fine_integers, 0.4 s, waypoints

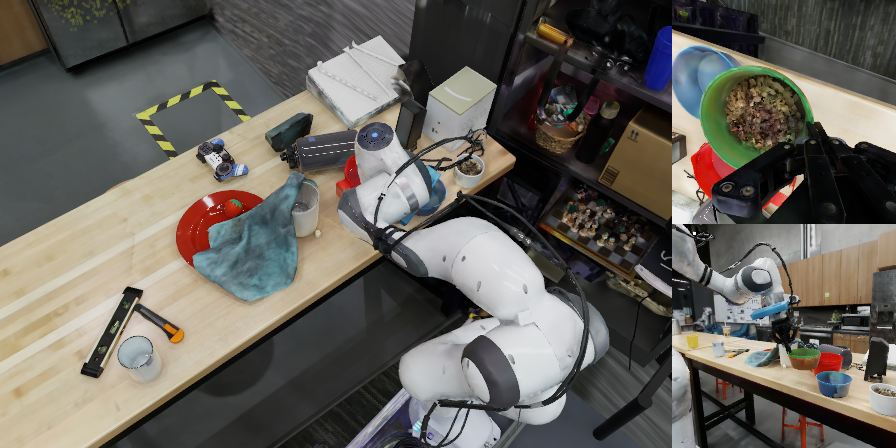R 350 -178 132, 4 -24 -97, -12 96 -24, 3. Camera -121 493 1246, 39 -42 -82, -73 -69 0
35039,-17839,13215,-1867,30836,-3764,295

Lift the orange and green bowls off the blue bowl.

37375,-12530,10593,-1614,31099,-3817,0
